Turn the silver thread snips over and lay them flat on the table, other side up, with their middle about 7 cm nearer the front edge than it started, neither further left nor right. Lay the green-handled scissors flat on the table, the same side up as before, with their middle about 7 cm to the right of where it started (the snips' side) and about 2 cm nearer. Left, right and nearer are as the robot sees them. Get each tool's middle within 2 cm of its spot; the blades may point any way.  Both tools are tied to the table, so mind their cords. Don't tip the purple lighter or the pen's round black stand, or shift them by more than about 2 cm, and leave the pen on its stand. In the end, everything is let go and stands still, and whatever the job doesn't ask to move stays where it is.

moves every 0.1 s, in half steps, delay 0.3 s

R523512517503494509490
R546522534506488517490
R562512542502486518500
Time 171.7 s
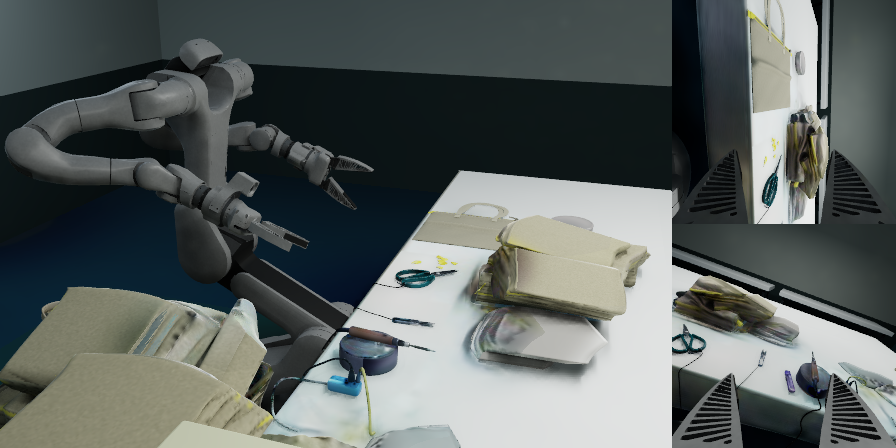C520 R477663649588534465476468408119e322617667 L519668774586538467536408486119e361627817

R565508538502486516490
R569504537501484515490
R569506533501486515500
R571504526501486515490
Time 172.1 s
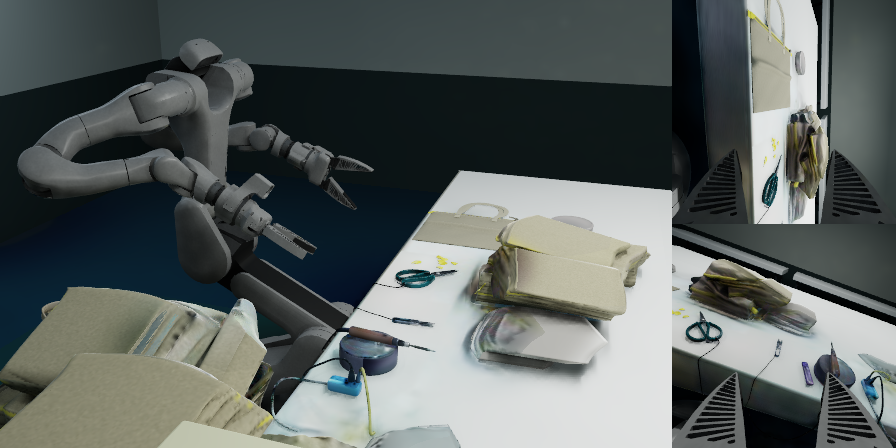C520 R484670656584548474486472405105e333629659 L519668774586538467536408486119e361627817

R574498522499486515490
R573500520499488515495e650476408
R578494515498488511490e638448412
R576494511500490513490
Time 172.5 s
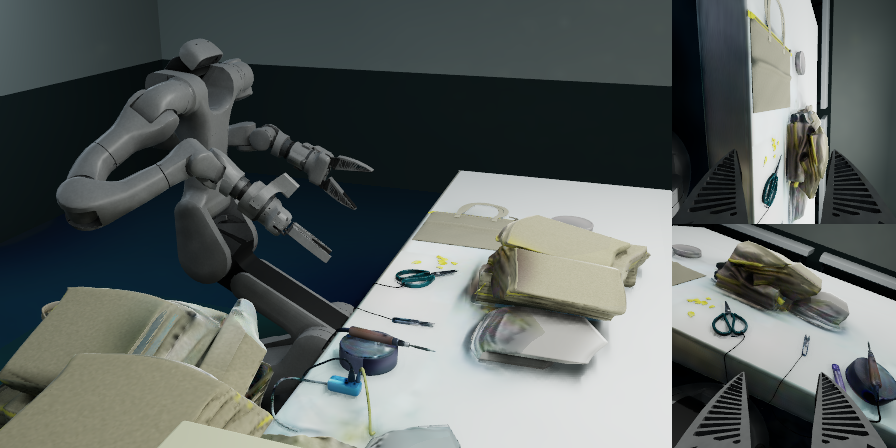C520 R495678668576564488503477403086e364642643 L519668774586538467536408486119e361627817

R577492513502490512500
R585486512502490510490
R580494522502488512490e623464481
R582490521502490512495e620474497
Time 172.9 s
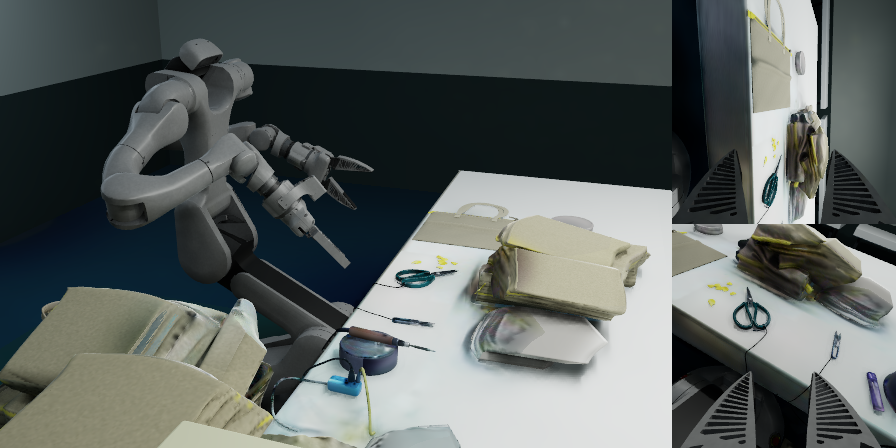C520 R506683676567574497516482403074e391637631 L519668774586538467536408486119e361627817

R579492525505488513490
R574500533505486515490
R558510538506488517500
R540502528503492509500e565468509
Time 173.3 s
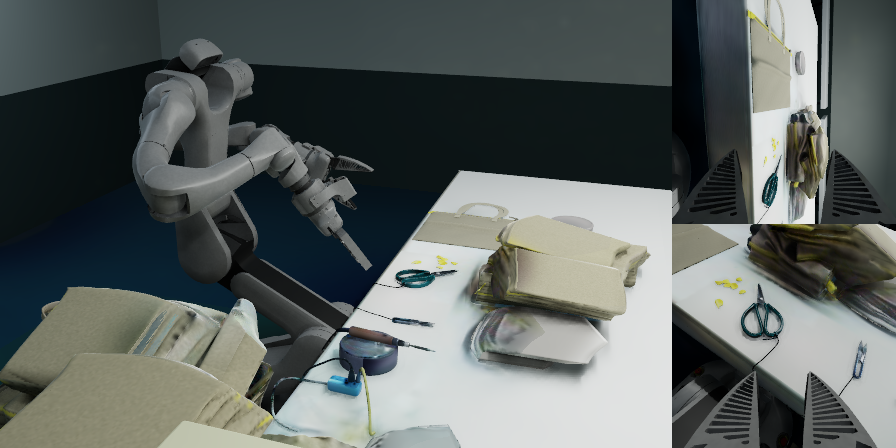C520 R519686681557582505526488404057e413633630 L519668774586538467536408486119e361627817

R534502524503492508489e549462499
R542496510502496506489
R536500512503496508500
R523506515503494508500
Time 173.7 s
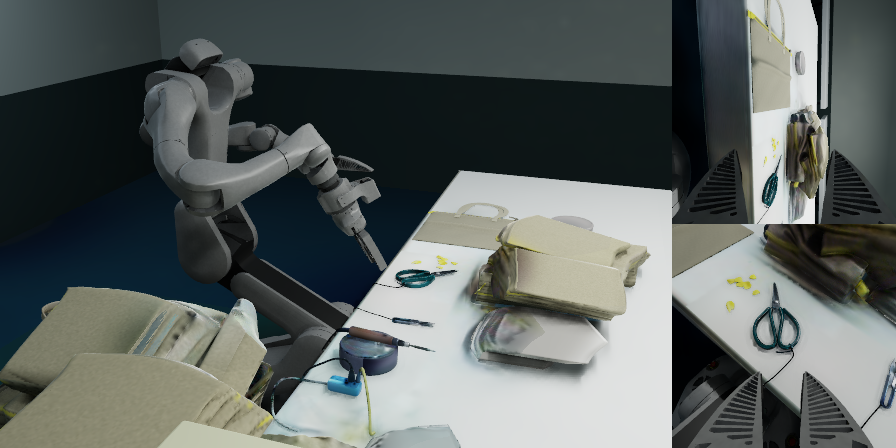C520 R526690688548587511533494406049e427631634 L519668774586538467536408486119e361627817

R519504512500494506500e529466498
R514506510499496504500e523460492
R527486499501500497500
R519492500500500500500
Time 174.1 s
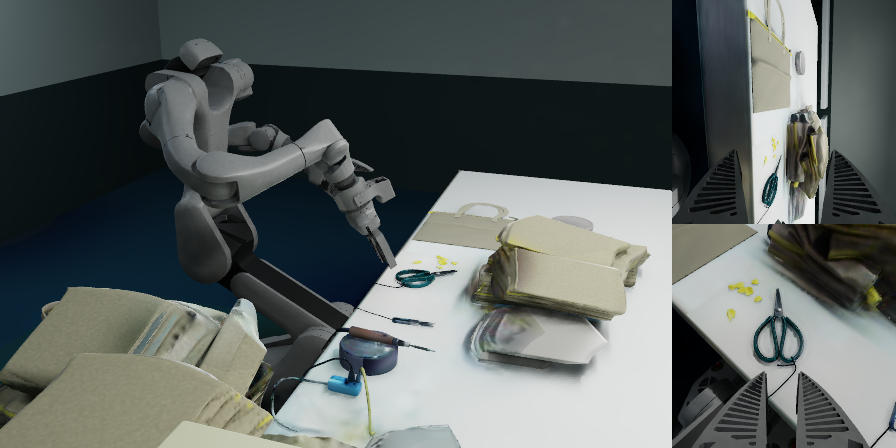C520 R530693692541590515538498408040e435627637 L519668774586538467536408486119e361627817

R512502504501498504500e516472498
R509504507e517468494
R522490501500500500500
R515494499
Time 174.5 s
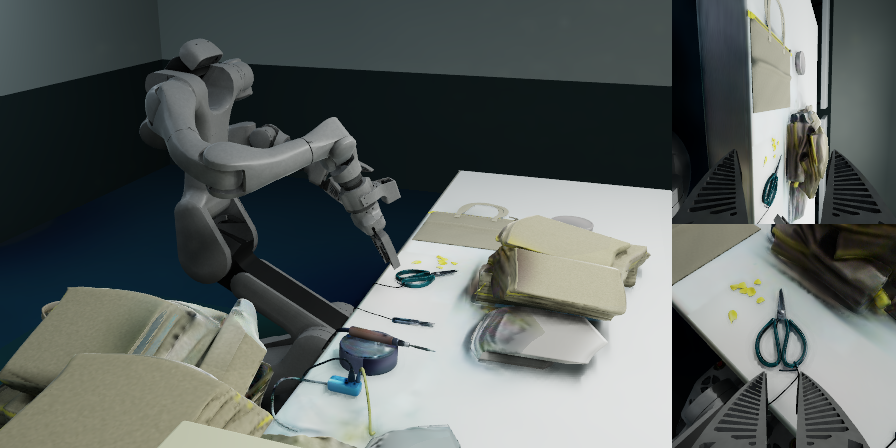C520 R533692692540590516539499408040e438622636 L519668774586538467536408486119e361627817

R504498499
Re500488494
Re500488494
R506494500
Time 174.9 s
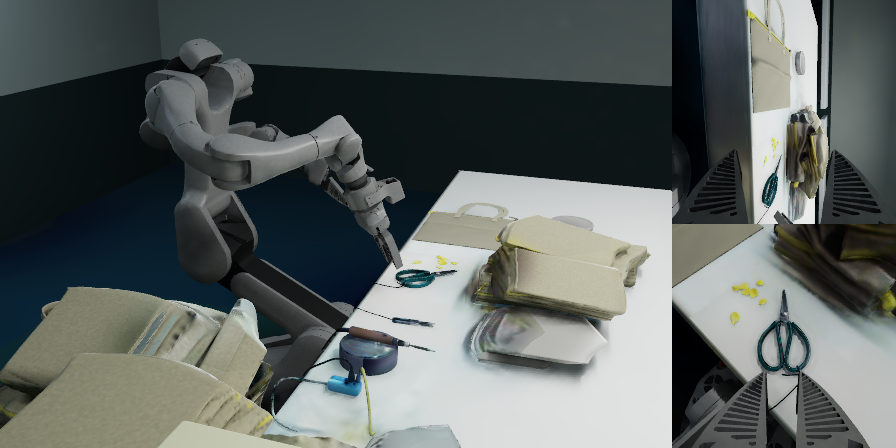C520 R536692693539591517539500408040e441619636 L519668774586538467536408486119e361627817

R503496501
hold
hold
hold
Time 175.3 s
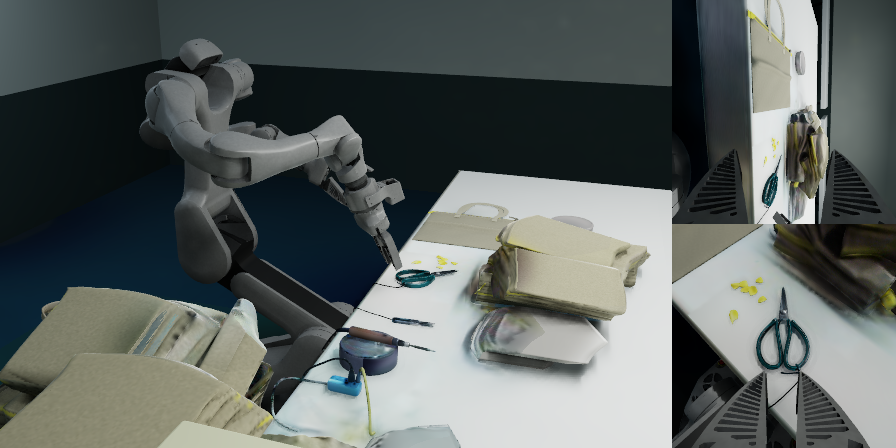C520 R535692693539591516539500408040e441617636 L519668774586538467536408486119e361627817

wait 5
R523514511
R545526520
R535518515
R531516514
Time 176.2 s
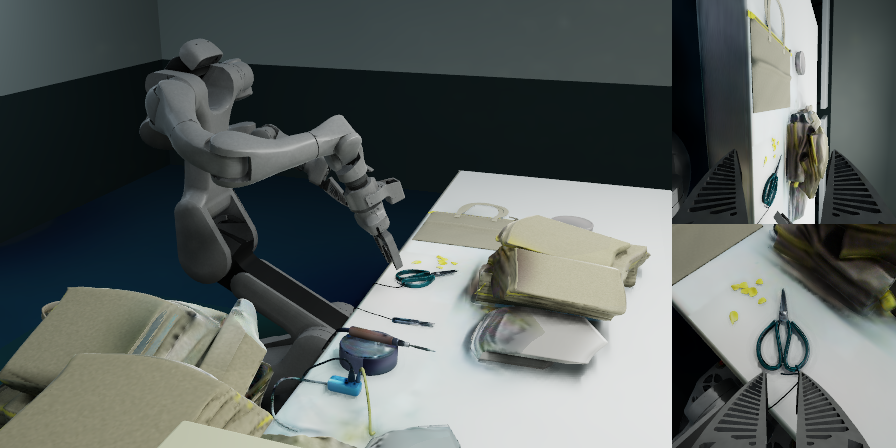C520 R537693694539591517540500408040e442618637 L519668774586538467536408486119e361627817

R536518512e526486518
R535518515e525482516
R532498506
R522504503
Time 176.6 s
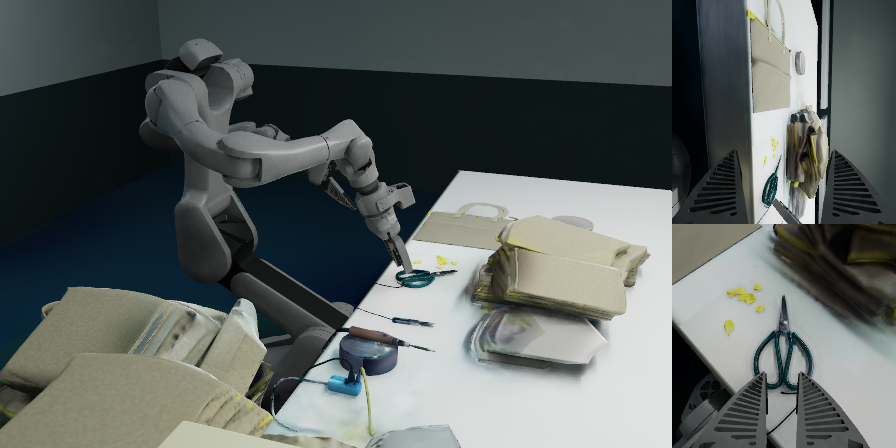C520 R542697697538591517540500408040e447618641 L519668774586538467536408486119e361627817

R515516501
R514516503
R510516503
R507514502e505492502
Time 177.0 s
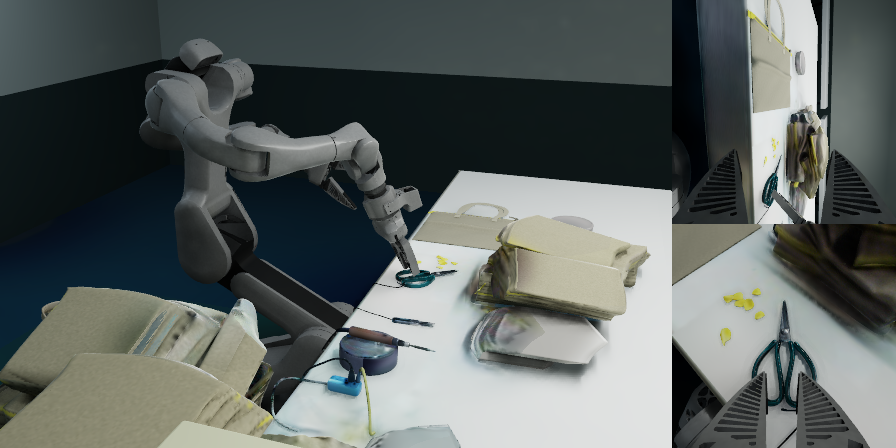C520 R548699698539591517540500408040e450617644 L519668774586538467536408486119e361627817

R506514500e504492501
R513502500
R508508499
R506512500
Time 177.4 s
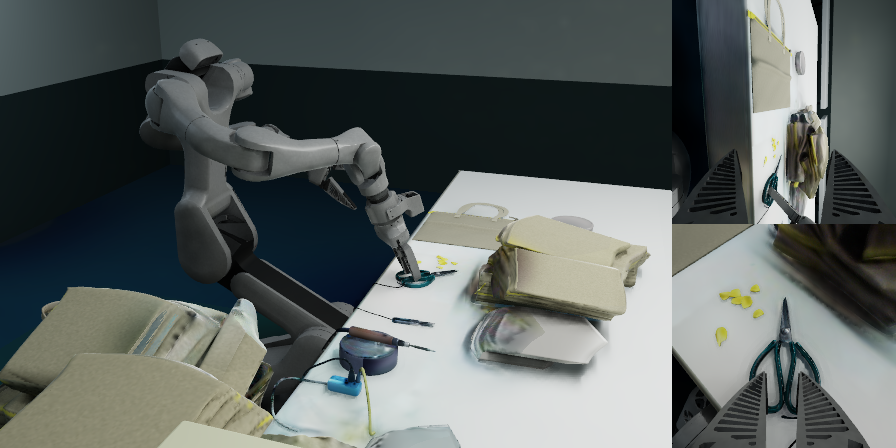C520 R549703699538591517540500408040e451617645 L519668774586538467536408486119e361627817

R504510499
R502508499500500500495
R501506497500500500495
R499506496500500500495
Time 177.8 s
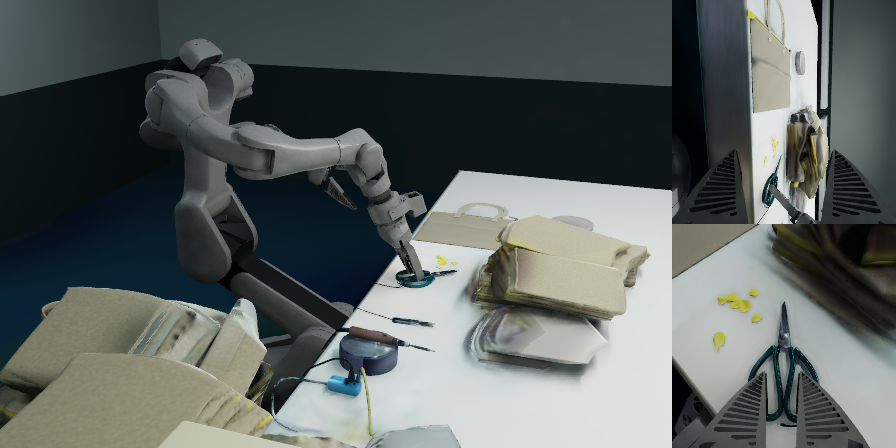C520 R550703700539591517540500408040e452616645 L519668774586538467536408486119e361627817

R499506496498500501495
R499506496498500501495
R499504498500500500495
R499502496500500500495
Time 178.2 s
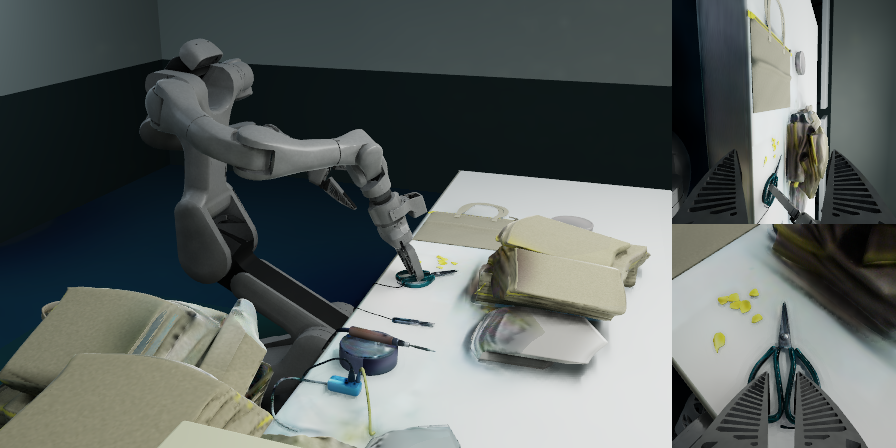C520 R551703700539590517540500408032e452616645 L519668774586538467536408486119e361627817

R499500498500500500495
R501500502500500500495
R499500503500500500495
R500500500500500500495
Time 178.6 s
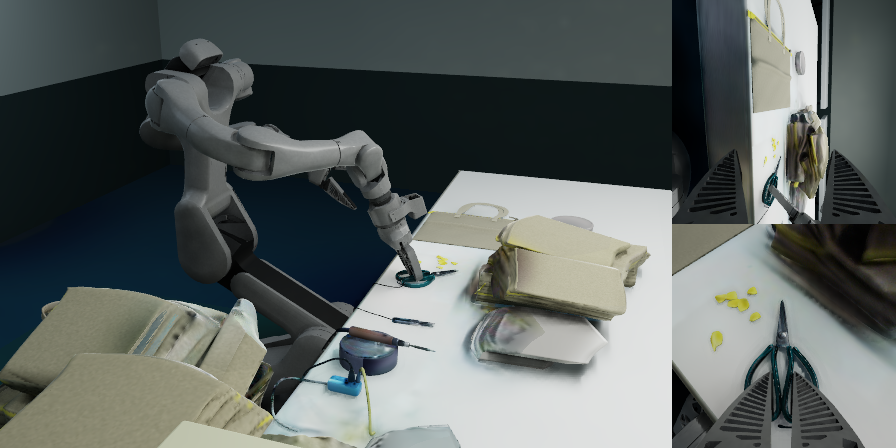C520 R551704699539591517540500408024e451617645 L519668774586538467536408486119e361627817

R500500500500500500495
R500500500500500500507
hold
hold
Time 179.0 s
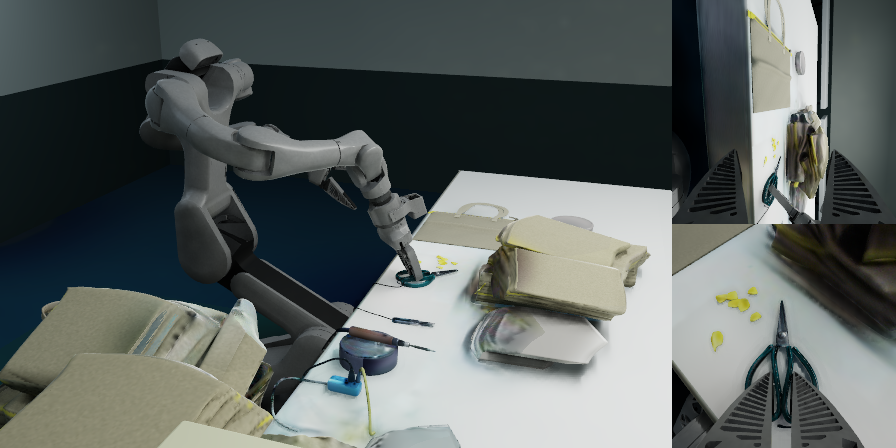C520 R551704699539591517540500408023e451617646 L519668774586538467536408486119e361627817

hold
R497480497
R495458493
R485458469
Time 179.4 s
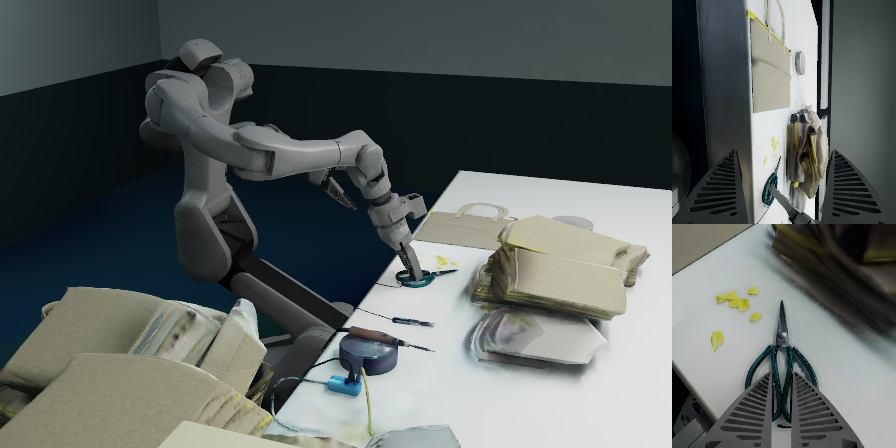C520 R551704699539591517540500408023e451616645 L519668774586538467536408486119e361627817

R475472447
R479488461
R483492466
R483492464
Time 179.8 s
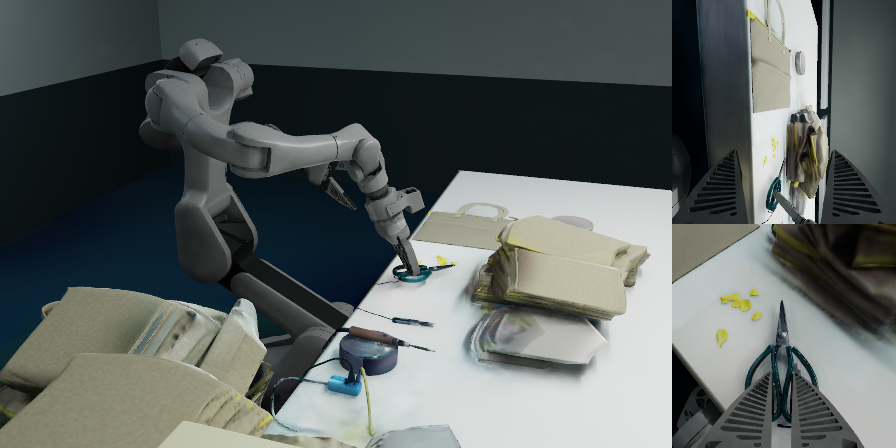C520 R547699696539591517540500408023e449615642 L519668774586538467536408486119e361627817

R482494462
R487496475
R492506484
R496512489e490492491
